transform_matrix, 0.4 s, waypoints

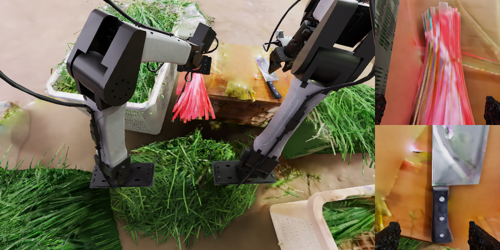R 388 -395 380, 8 1 -100, 12 -99 0, 61. L 439 -53 360, 66 -8 -75, -14 -99 -3, 87. Camera -83 -8 840, 44 -2 -90, -2 -100 0
right matrix: 0.990 0.117 0.079 0.388 0.117 -0.993 0.011 -0.395 0.080 -0.002 -0.997 0.380; gripper: 0.061
left matrix: 0.736 -0.143 0.662 0.439 -0.124 -0.989 -0.076 -0.053 0.666 -0.026 -0.746 0.360; gripper: 0.087

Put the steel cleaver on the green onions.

right gripper: 0.060
left matrix: 0.705 -0.123 0.698 0.450 -0.095 -0.992 -0.079 -0.061 0.703 -0.010 -0.712 0.372; gripper: 0.086
